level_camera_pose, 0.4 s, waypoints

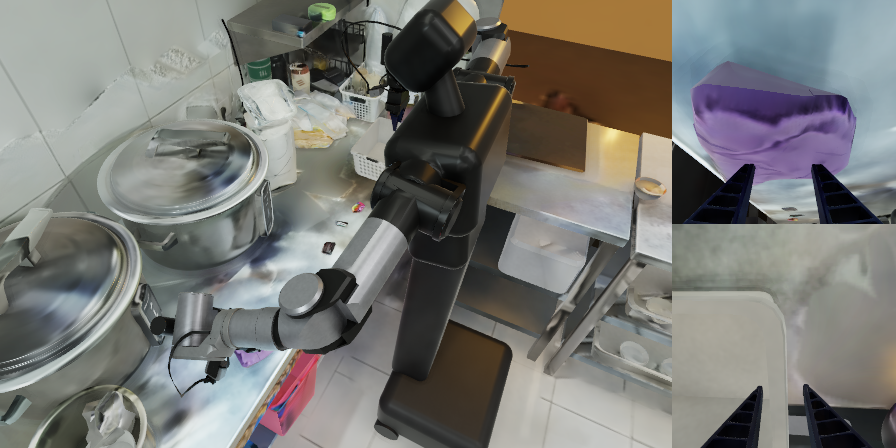R 216 911 1328, -5 99 -9, 47 11 88, 33. L -194 972 539, 25 88 40, -85 -1 53, 46. Camera 995, 0 73 68, 100 0 0
R554728582495599491547511588033 L451743385525588540415499553046

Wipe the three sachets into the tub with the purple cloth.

R554728582495599491546511588000 L452744384525589539415500553000
